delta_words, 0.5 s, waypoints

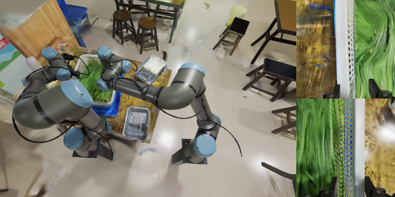R -238 895 632, 1 99 13, 100 0 -6, 44. L -535 896 650, 2 98 20, 100 0 -6, 44. Camera 1755, 1 88 47, 100 -1 0

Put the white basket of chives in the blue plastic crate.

R left 4 down 4 away 1 tipaway 0 close 40 L left 4 down 6 away 1 tipaway 0 close 40
